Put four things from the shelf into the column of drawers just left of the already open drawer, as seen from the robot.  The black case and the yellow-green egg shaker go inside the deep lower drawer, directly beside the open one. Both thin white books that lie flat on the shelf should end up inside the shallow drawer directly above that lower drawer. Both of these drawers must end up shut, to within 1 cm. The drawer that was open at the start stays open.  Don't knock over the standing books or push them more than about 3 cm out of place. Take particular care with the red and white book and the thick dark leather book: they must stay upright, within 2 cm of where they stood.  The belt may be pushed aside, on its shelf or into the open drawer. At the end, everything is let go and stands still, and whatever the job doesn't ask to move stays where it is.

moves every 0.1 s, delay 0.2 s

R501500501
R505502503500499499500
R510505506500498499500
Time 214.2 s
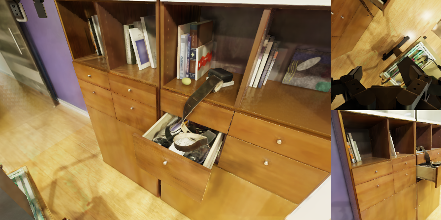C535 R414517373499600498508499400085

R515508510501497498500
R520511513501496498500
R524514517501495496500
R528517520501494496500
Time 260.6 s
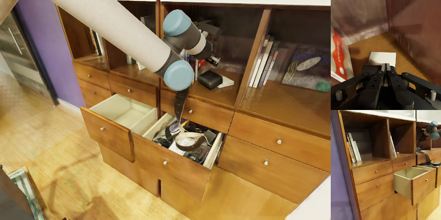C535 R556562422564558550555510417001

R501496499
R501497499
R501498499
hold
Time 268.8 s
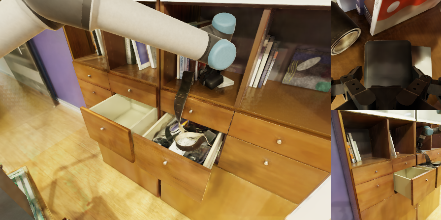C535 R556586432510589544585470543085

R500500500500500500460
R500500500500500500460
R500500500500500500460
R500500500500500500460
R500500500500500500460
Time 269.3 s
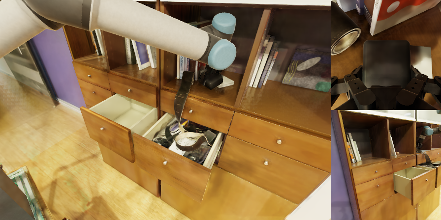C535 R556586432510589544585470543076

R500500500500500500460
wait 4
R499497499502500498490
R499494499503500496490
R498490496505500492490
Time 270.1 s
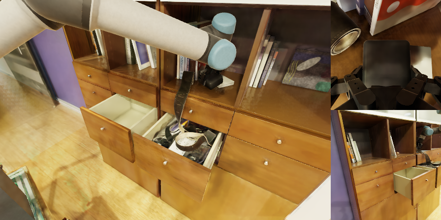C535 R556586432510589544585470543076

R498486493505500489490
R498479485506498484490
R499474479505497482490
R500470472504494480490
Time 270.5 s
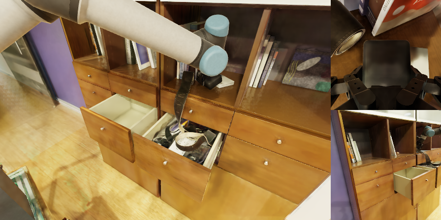C535 R555584431518585549581459542076

R500469469502493480490
R501469467501492479490
R501468466500492479490
R500468466499492480490
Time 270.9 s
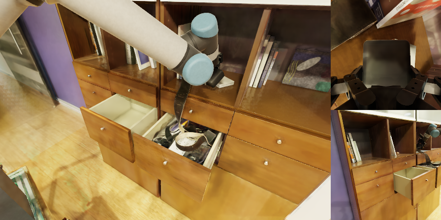C535 R553577422534578553566440546076

R498466466499492480490
R490462464497493481490
R483457463494493482490
R472454467489496489490
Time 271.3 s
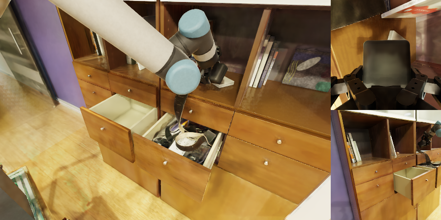C535 R552568411546569556544428553076

R465455473485499495490
R457456479482502501490
R454458484481503503490
R452459487482503505490
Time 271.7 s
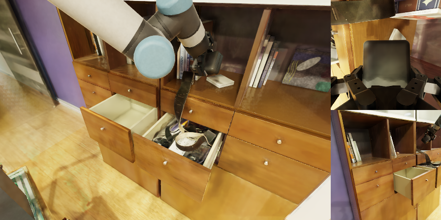C535 R541554400551572548534433565076

R452459487482504505490
R451459487481504506490
R451459487481504506490
R469473492488502503490
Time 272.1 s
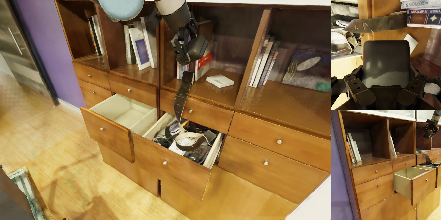C535 R521540395545586524543456579076

R487485496496501500490
R500495500
R500495500
R500495499
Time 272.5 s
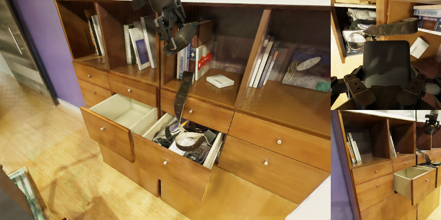C535 R513534393542589514546466582076

R500495499
R500496499
R501498500
hold
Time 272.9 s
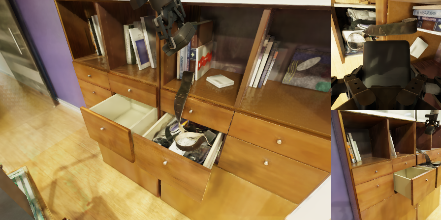C535 R513533393543589514545465582076

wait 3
R487527514501498506490
R447594548502496520490
R450588544502496518490
R405633560501496529490
R436582534500498519490
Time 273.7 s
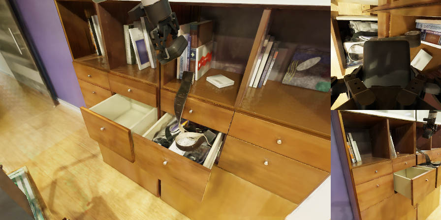C535 R504550402531593517547469583076

R376635548497497533490
R425575523498499519490
R379607525495498528490
R411570510495499520490
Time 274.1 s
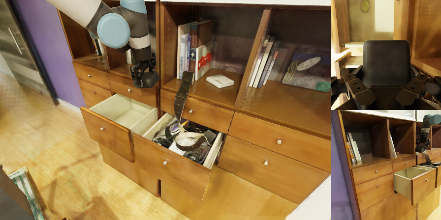C535 R474587418501598518552484584076

R424558507495499517490
R479515501498500505490
R496503499
R497503499
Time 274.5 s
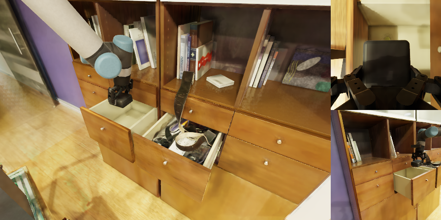C535 R445611424478597514553500585076

R497503500
R497503500
R498502500
R499501499
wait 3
R501508501
R505527504
R509554506
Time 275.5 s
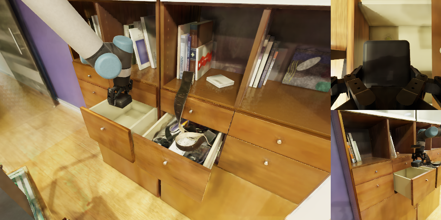C535 R445612424478597513553501585076

R511578507
R508594505
R503599502
R497594498
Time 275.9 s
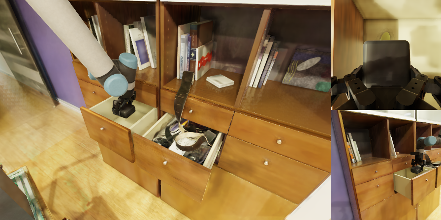C535 R448637426477597513553501585076

R494577496
R494551496
R497523498
R500505500
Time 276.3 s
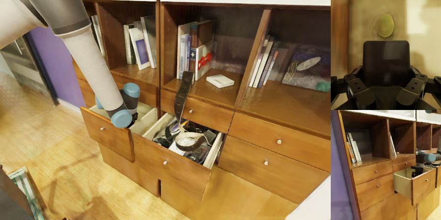C535 R446664425477597513553501585076

R502499501
R502499501
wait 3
R501499501501500499514
R501499500501500500509
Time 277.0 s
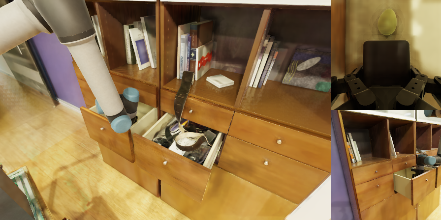C535 R446668424477597513553501585076

R500500500500500500509
R500500500500500500506
hold
hold
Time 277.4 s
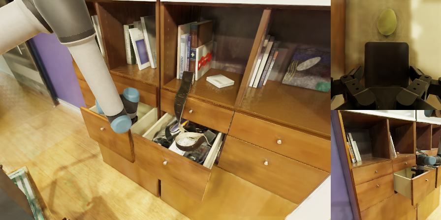C535 R446668424478597513553500585085

hold
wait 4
R500488500
R500475500
R501456500
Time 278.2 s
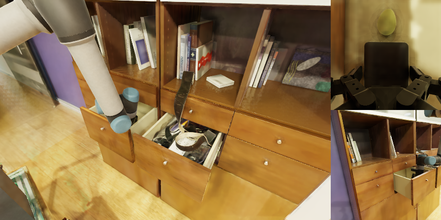C535 R446667424478597514553500585085

R501446500
R501438500
R501436500
R501434500
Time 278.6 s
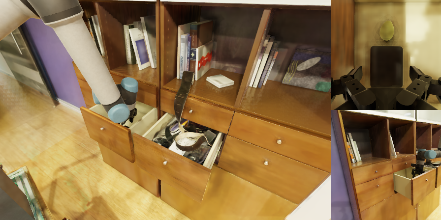C535 R446652424478597514553500585085

R501433500
R498434499501503498500
R495436497502506495500
R490449493504511490500
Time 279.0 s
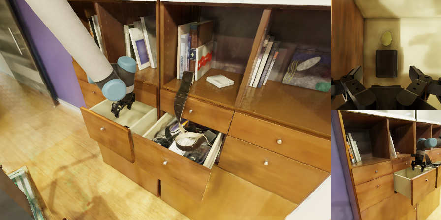C535 R446628424478597514553500585085

R487461491506514487500
R484475490506516486500
R484479491506516486500
R483484491506516485500
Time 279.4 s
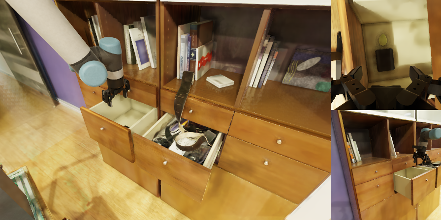C535 R442611422493598521564489576085

R483485490507516485500
R483486490507516485500
R484485490506516486500
R484485490506516486500
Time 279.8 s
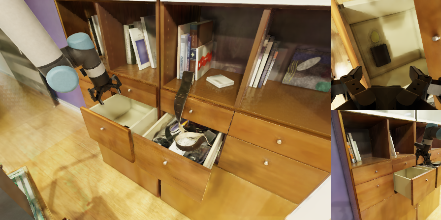C535 R436605418516595527574470560085

R484486490506516486500
R483486490506516485500
R482487489506516485500
R488492493504510491500
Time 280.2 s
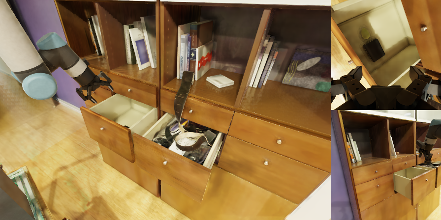C535 R430600414539588528578452541085

R494498497502504497500
hold
hold
hold
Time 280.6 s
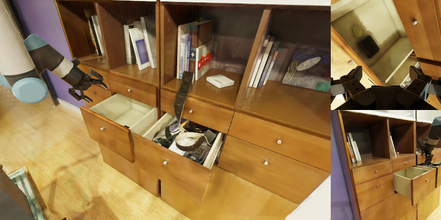C535 R427597412551582527576443530085

hold
R502506498502502502500
R508521492507509507500
R514540483514519513500
R517555474520528519500
R515562467524534523500
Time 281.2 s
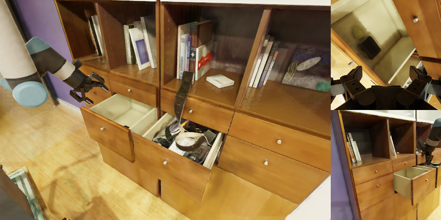C535 R428601410548583528581445522085

R511560464527536525500
R504553465527536525500
R499541469525533523500
R496529476520527519500
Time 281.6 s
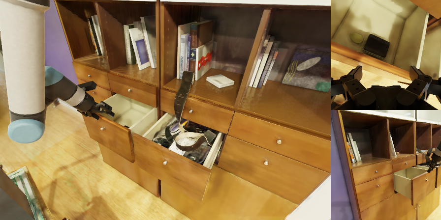C535 R433623399539584537591471471085

R496517485513518512500
R497507493506508505500
R499502498
hold
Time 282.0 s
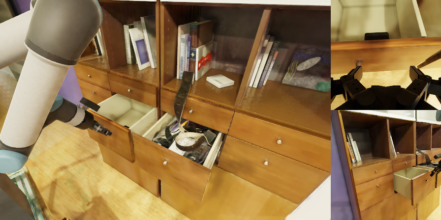C535 R432632391534582546580499441085

hold
hold
R502501505500500500460
R505500510500500500460
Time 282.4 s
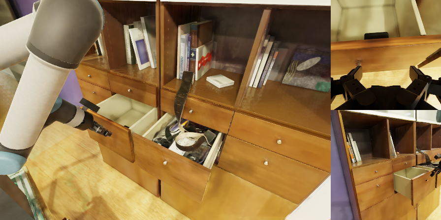C535 R432632391535582546580500440085

R507500512500500500460
R506499509500500500465
R505499507500500500479
R504498507500500500491
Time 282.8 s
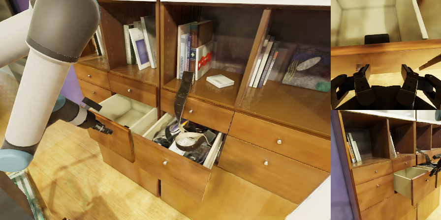C535 R433633394534582546580500440051

R505498507
R507499510
R509499513
R510498516
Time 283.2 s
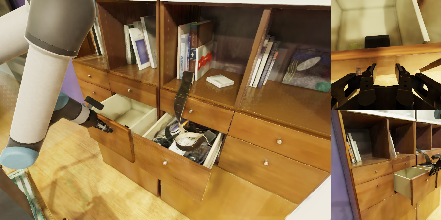C535 R434633396534582546580501440036

R510497516
R510497516
R510498516
R509498514
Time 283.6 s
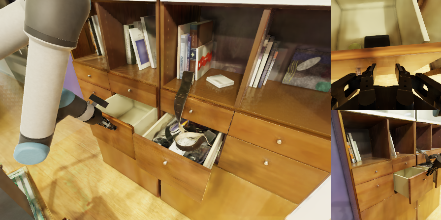C535 R438633401534582545580501439036

R509498514
R509497514
R510497516
R510497516
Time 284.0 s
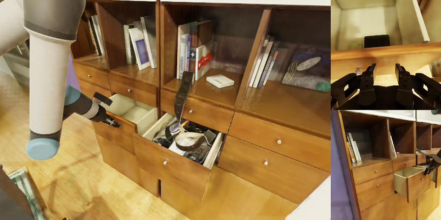C535 R440633405534582545580501440036

R510497517
R510497516
R508497514
R508497514
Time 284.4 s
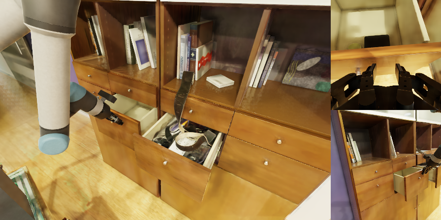C535 R444633410534582545580501440036

R509497515
R510497517
R510497517
R510497517
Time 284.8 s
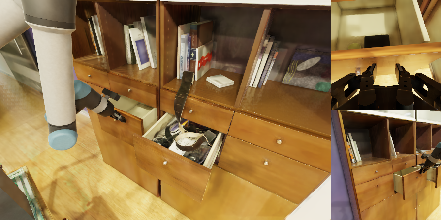C535 R446633415534582545580501440036

R510497516
R509497514
R508497514
R509497515
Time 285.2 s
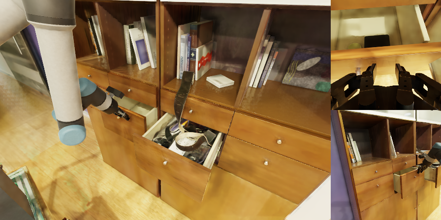C535 R450633420534582545580501440036

R510496517
R510496517
R510496517
R510496517
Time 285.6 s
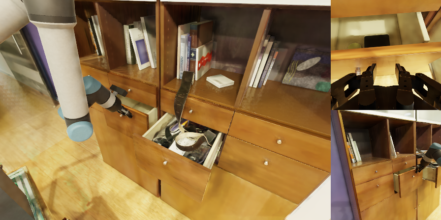C535 R452634424534583545580501440036

R508496515
R508496514
R509496515
R510496517
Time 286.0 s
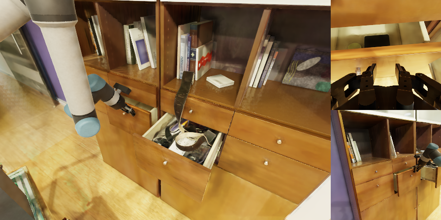C535 R455634429534583545580501440036

R510496517
R510497517
R510497517
R508497515
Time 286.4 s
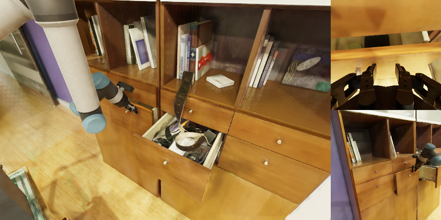C535 R459633434534582545580501440036

R507498513
R506498513
R506499511
R504499508
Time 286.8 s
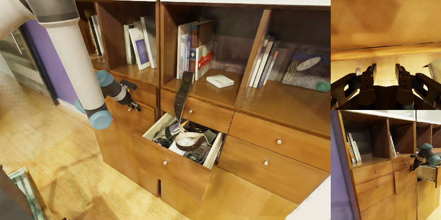C535 R462633438534582546580501440036

R502499505
R500499503
R500499502
R500499502
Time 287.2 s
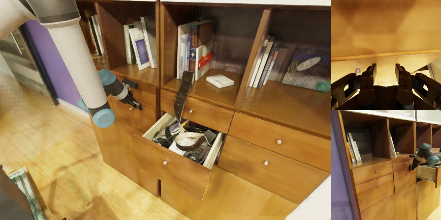C535 R463633441534582546580500440036

R493489497499499496500
R487478492498498493500
R483473496497496486500
R485474504497495482500
R484476509496495479500
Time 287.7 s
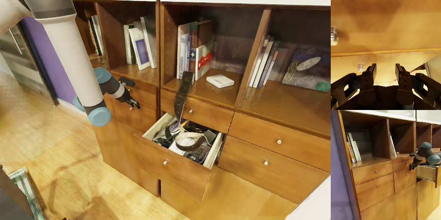C535 R459627438539581544581493441036

R484477508495495479500
R483479507495495479500
R482480507495495479500
R482480507495495480500
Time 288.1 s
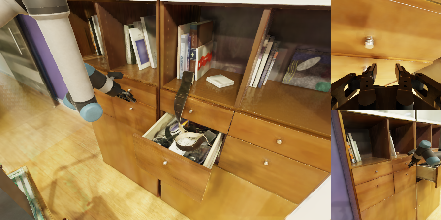C535 R455620441555572543579471447036

R482479508495495480500
R483479508495495480500
R482479507495495479500
R489488504497496487500
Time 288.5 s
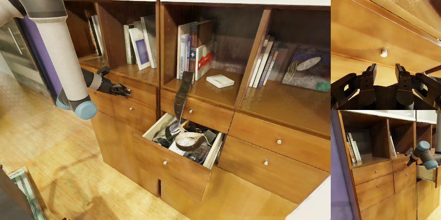C535 R449612444569558542572448454036

R494496502498498494500
hold
hold
hold
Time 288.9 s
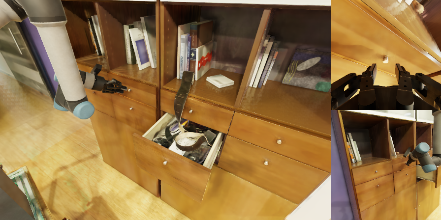C535 R445607446576549543565436459036

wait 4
R506504504
R517511511
R521514513
R514509508
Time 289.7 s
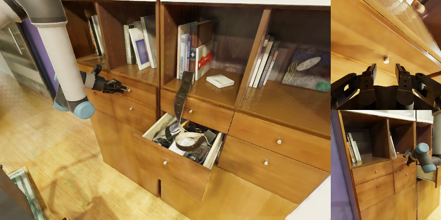C535 R446609447576549543565435460036

R505503501
hold
hold
hold
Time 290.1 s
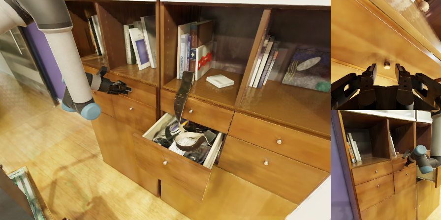C535 R451611449576549543565435460036

hold
R501500499500500501464
R500500500500500500464
R500499500500500500465
R501498501501500500479
R500499500500500501487
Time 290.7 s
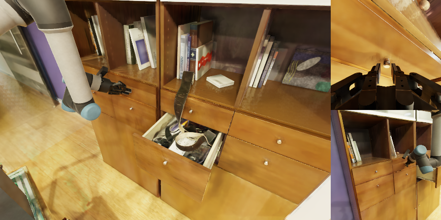C535 R451612449576549543565435460013

R500499501500500500487
R500500500500500500487
R500500500
R499499499
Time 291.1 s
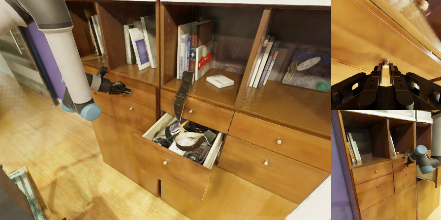C535 R451612449576549543565436459013

hold
hold
R496499495
R493499490
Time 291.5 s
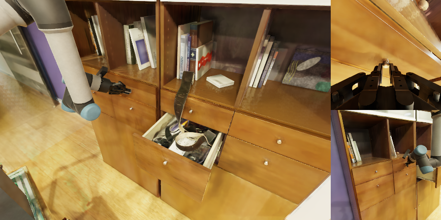C535 R451612449576549543565436459013

R491499486
R491499486
R491499486
R491499487
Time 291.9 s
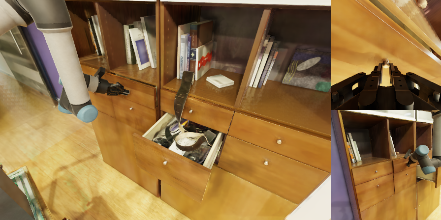C535 R448612444576549543565436459013

R492499487
R493499489
R492499488
R492499488
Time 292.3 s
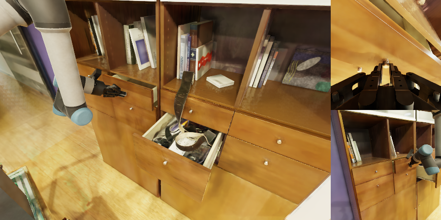C535 R445611440576550543565436459013

R491499486
R491499487
R491499486
R491499486
